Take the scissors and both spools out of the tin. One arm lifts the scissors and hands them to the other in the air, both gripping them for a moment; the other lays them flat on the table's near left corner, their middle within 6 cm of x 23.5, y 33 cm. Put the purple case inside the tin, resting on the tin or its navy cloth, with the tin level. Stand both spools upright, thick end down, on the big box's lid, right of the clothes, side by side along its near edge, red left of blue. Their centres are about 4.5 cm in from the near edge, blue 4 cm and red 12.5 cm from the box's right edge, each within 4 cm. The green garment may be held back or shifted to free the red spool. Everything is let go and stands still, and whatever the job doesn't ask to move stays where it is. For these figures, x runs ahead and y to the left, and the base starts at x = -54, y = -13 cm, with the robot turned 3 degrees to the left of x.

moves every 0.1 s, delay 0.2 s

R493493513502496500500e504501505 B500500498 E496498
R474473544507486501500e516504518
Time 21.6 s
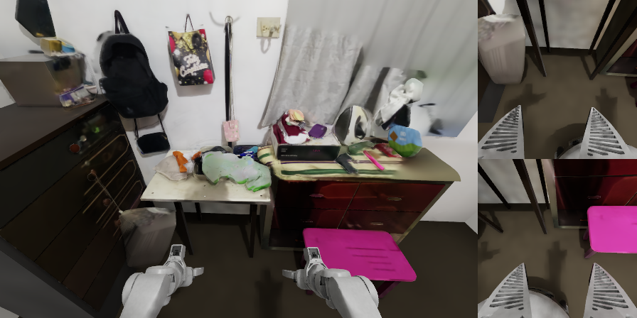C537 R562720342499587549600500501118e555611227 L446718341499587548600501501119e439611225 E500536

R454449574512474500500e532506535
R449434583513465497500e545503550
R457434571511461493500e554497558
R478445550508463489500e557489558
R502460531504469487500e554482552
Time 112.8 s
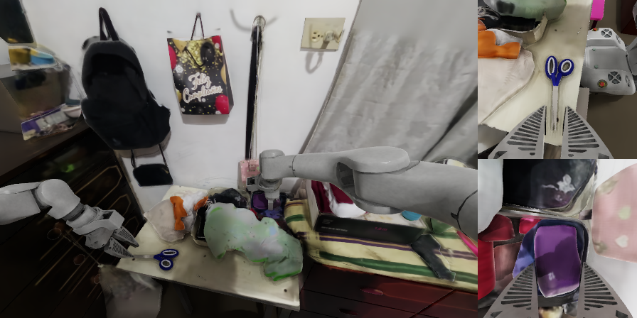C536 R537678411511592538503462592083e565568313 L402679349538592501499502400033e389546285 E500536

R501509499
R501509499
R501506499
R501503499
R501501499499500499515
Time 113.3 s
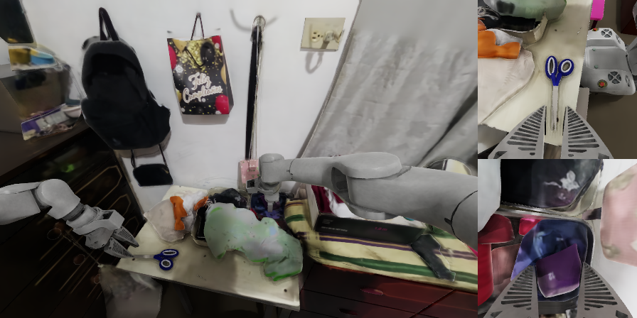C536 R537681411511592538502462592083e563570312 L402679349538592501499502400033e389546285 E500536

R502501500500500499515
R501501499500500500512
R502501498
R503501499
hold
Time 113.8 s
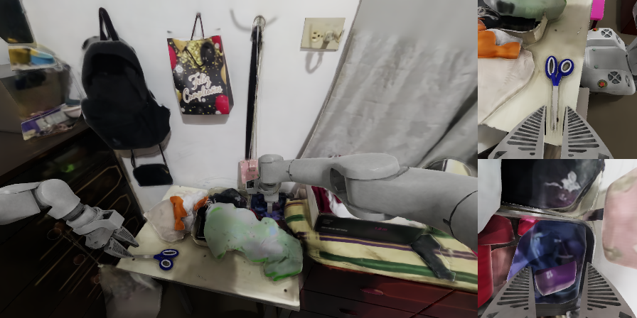C536 R537682412511592538502461592096e562570311 L402679349538592501499502400033e389546285 E500536

hold
R499495499
R499489499
R501483502
R502482503
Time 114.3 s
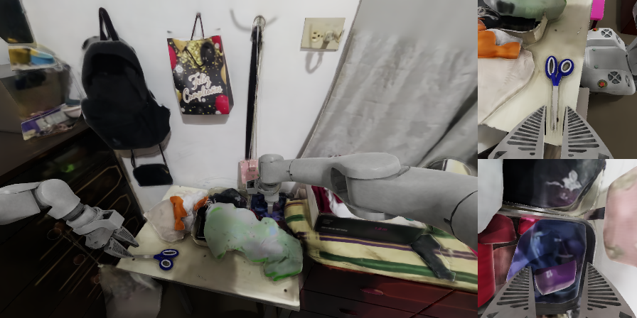C536 R537681411511592537502462593096e563570312 L402679349538592501499502400033e389546285 E500536

R502482503
R502483503
R502482503
R502483502
R502489503
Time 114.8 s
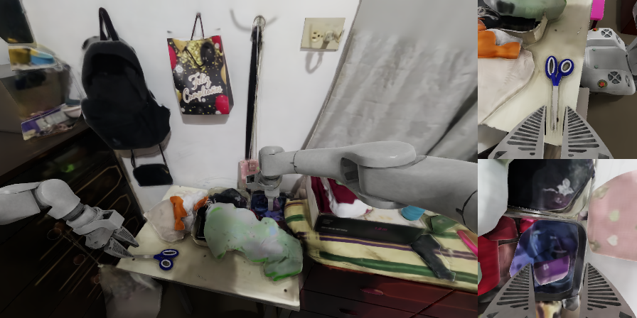C536 R537674411511592537502462593096e568566314 L402679349538592501499502400033e389546285 E500536

R502495503
R502498502
R501498502
R501498502
hold
hold
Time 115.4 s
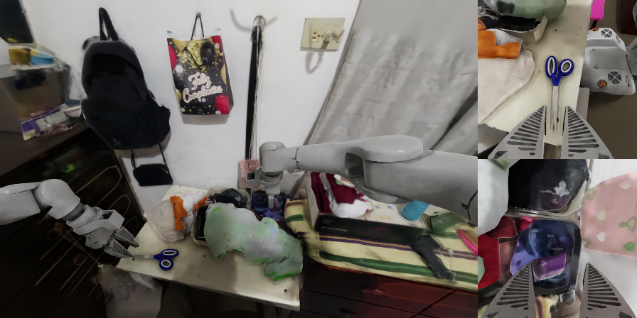C536 R537670411511592538502462592096e569563315 L402679349538592501499502400033e389546285 E500536

hold
hold
R497500494498501501523
R494500489497502503523
R493499488497502504512
R493499488496502504500
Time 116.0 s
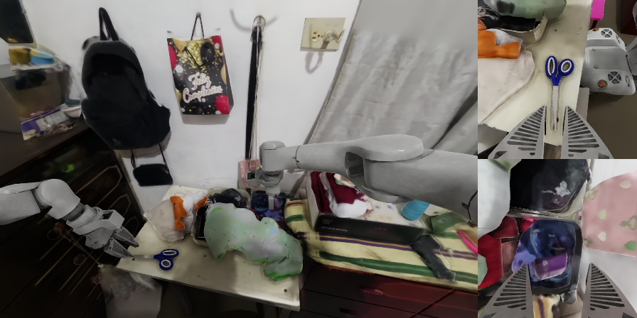C536 R537670410511593536504464593112e570563315 L402679349538592501499502400033e389546285 E500536

R493499488496502504500
R492498489497502504500
R493498489497502504500
R493498488496502504500
R493498488496503504500
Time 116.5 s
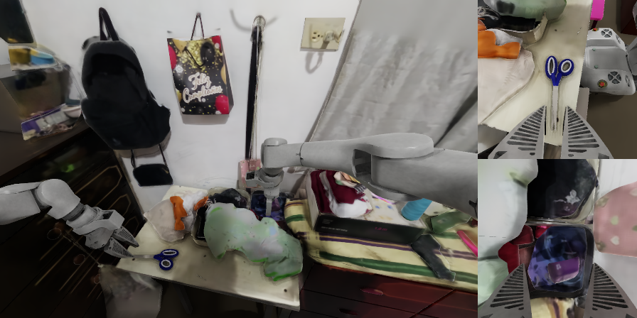C536 R534671404506595530508470595118e572562315 L402679349538592501499502400033e389546285 E500536

R492498488497503504500
R492499488497502504500
R494501488496502503500
R495502486497501502500
R496501486497501501500
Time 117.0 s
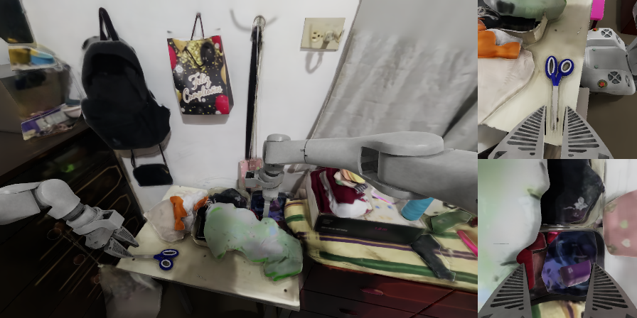C536 R530670397500597523514477596118e575562315 L402679349538592501499502400033e389546285 E500536

R497502485
R496501485498500501500
R496501485497500501500
R497501488
R497501487498500501500
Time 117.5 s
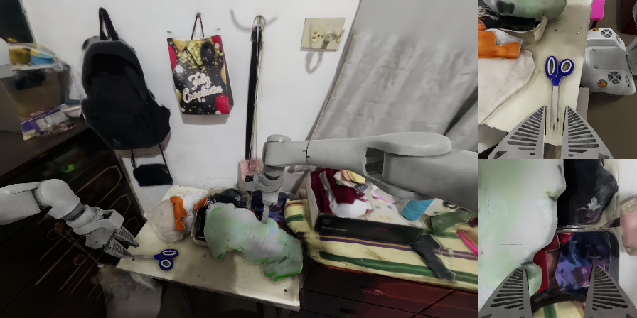C536 R528671389499598518515482597118e577562315 L402679349538592501499502400033e389546285 E500536

R496501486498500501500
R497502486498500501500
R496502486497500501500
R497502485
R496501486498500501500
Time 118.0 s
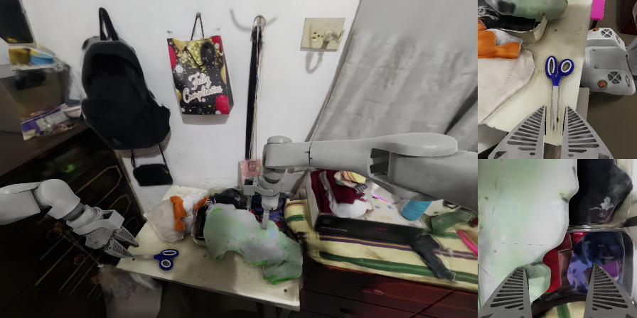C536 R527671382498599514515487598118e579562315 L402679349538592501499502400033e389546285 E500536

R497501486498500501500
R497501486497501501500
R496502485e501497501
R496501486498500500500e501496502
R499499490498500500500
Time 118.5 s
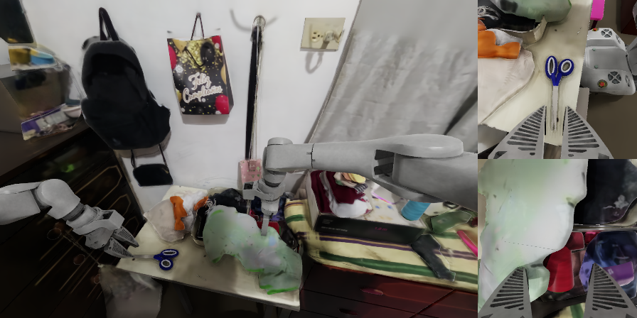C536 R526672375497600509516491598118e581562314 L402679349538592501499502400033e389546285 E500536

R498500491
R498501492
R499500499498500501493
R501500505496500502493
R502499510497499502486
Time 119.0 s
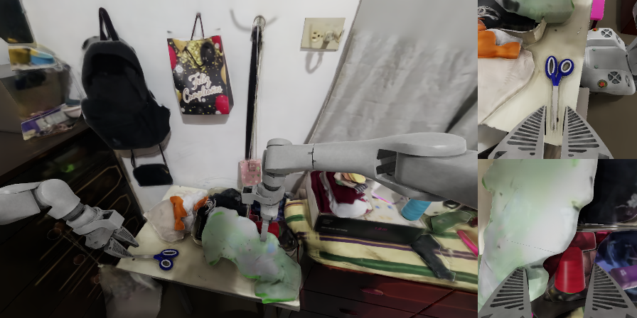C536 R525672370496600506516495599117e581561314 L402679349538592501499502400033e389546285 E500536

R502498511499499502486
R501498509499500501486
R502499508499500501486
R501499508499499501486
R501499507499499501489
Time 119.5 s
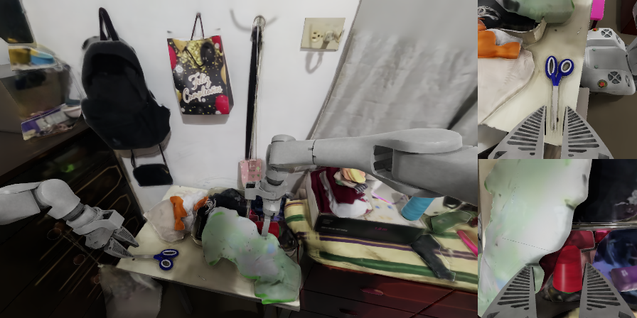C536 R526672372493600500517501599090e580560315 L402679349538592501499502400033e389546285 E500536

R500499507500499501494
R501499506500499501500
R502499505499500501500
R501499506
R501500506
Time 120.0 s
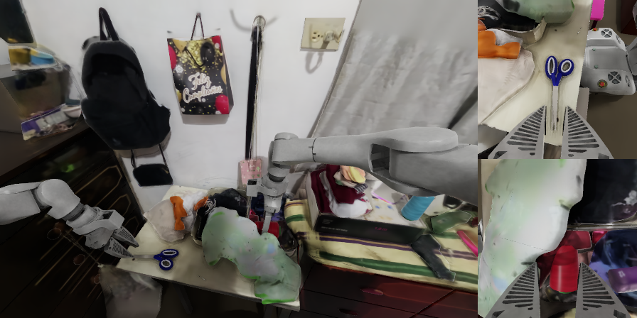C536 R527672374491600497516504599076e579560316 L402679349538592501499502400033e389546285 E500536

R501500505500499500500
R501500504
R500500505499499500500
R500500504
R500499505
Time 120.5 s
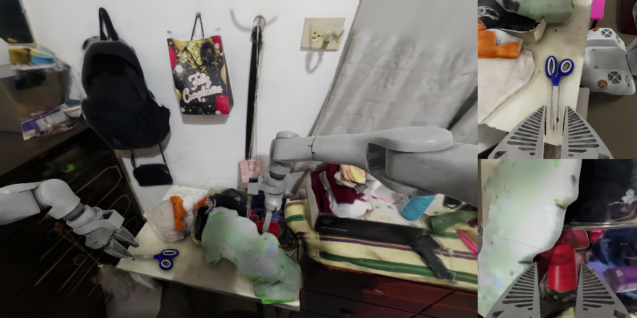C536 R527672375490599496517506598076e578560316 L402679349538592501499502400033e389546285 E500536

R501499504500499501500
R501500504
R502500505500500500500
R502500504499500500500
R501501503
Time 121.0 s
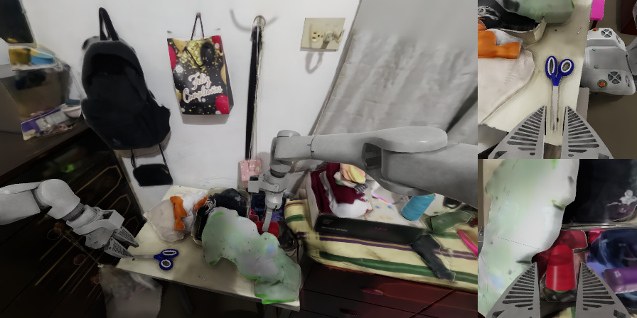C536 R528672377489599494517507598076e576560316 L402679349538592501499502400033e389546285 E500536

R500501502
hold
hold
hold
hold
hold
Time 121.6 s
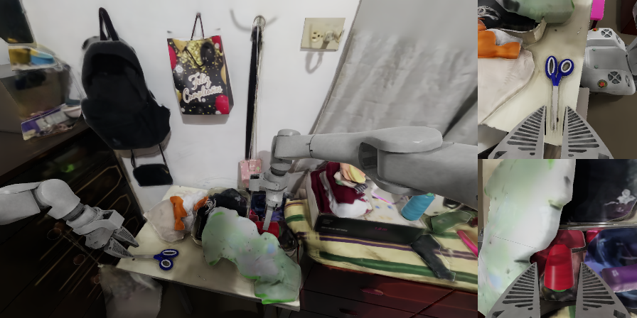C536 R528671378489599494517508598076e574560316 L402679349538592501499502400033e389546285 E500536

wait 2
R500506500
R499512499
R498515499
R498516499
R498513499
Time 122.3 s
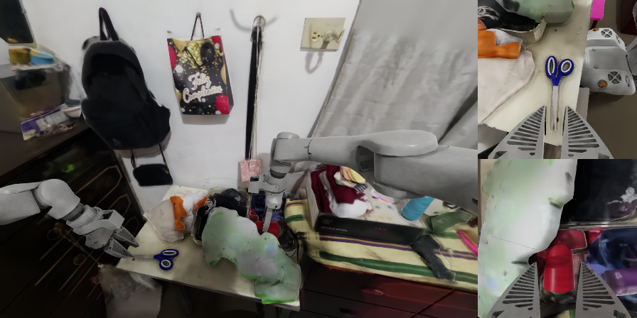C536 R528674377489599493516508598076e573562316 L402679349538592501499502400033e389546285 E500536

R498512499
R498513500
R498515500500500501500
R498516500
R498513499
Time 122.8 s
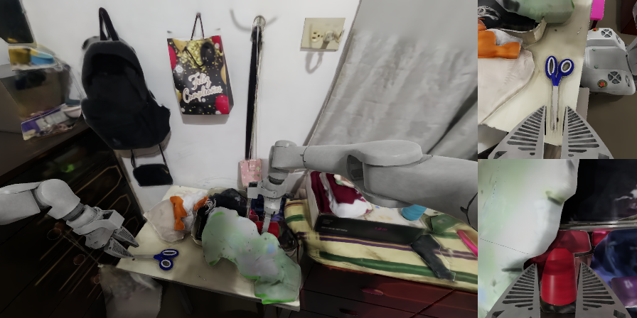C536 R527681377489599493516508598075e569566314 L402679349538592501499502400033e389546285 E500536

R498506498
R498502499
R499501499500500500493
R498500499500500500493
R499500500500500500486
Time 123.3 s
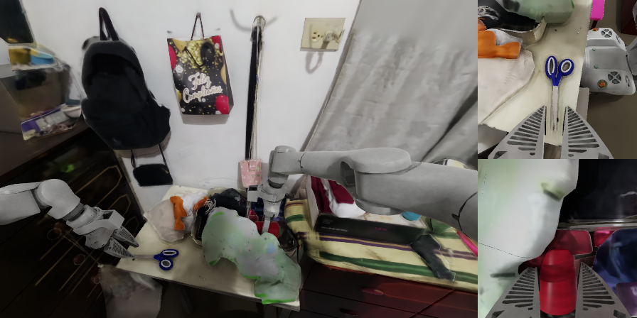C536 R527685377489599493516508598074e566568313 L402679349538592501499502400033e389546285 E500536

R501500501500501500486
R501500501500501500486
R500500500500500500493
R500500500500500500493
R500494500500500500493
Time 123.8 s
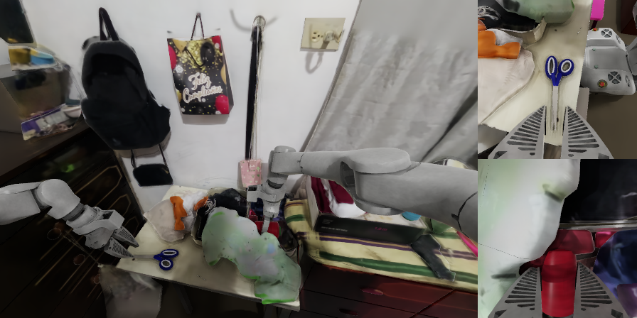C536 R526685377489599493516509598066e566568313 L402679349538592501499502400033e389546285 E500536

R500488500
R500483502
R500482503
R500482503
R499482503
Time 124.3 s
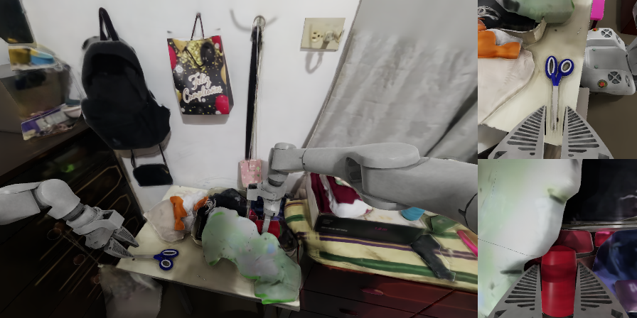C536 R526681376489599493516509598066e569566314 L402679349538592501499502400033e389546285 E500536

R499482502
R498482502
R498487503
R498487502
R498484500
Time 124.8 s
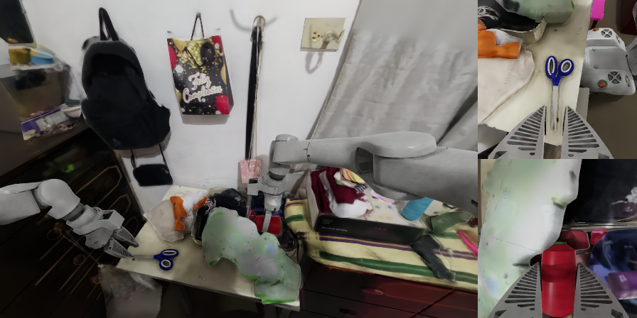C536 R527675376489599493516508598066e573561316 L402679349538592501499502400033e389546285 E500536

R498481501
R498481502
R497481502
R497481502
R498481501
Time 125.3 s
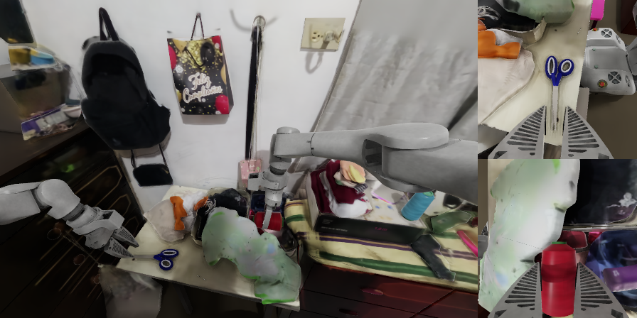C536 R527668376489599493516508598066e576558317 L402679349538592501499502400033e389546285 E500536

R498481501
R498486502
R498492502
R497496501
R497497500
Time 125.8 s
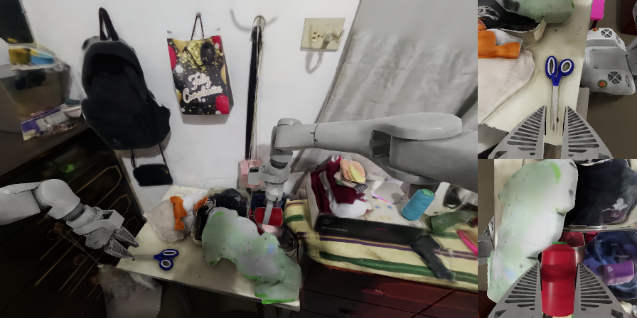C536 R527662376489599493516508598066e578554318 L402679349538592501499502400033e389546285 E500536

R497497500e502494501
R497497500e502494501
R499497503
hold
hold
R498499501501500502490e505500499
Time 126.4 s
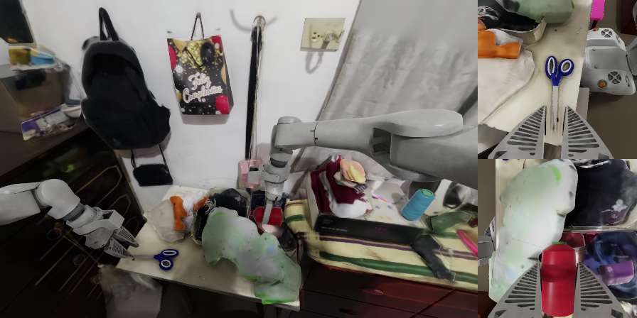C536 R526661376489599493516509598066e579553318 L402679349538592501499502400033e389546285 E500536

R494499502501500507490e514503496
R490497503501499513490e524507492
R490492507503498518490e535511486
R495483514506498522490e544513480
R506473521510499523490e551513473
R519461527514500523490e554511466
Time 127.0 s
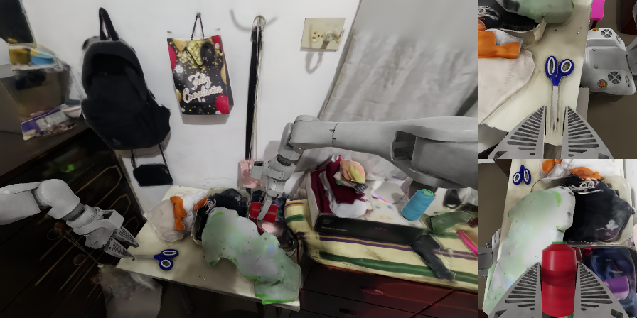C536 R520656380468595497512507599066e589555314 L402679349538592501499502400033e389546285 E500536

R533450528518500521490e555507460
R546442526521500516490e553502456
R554437520522500512490e548497454
R556436512522499508490e542493454
R553441503520498504490e535489457
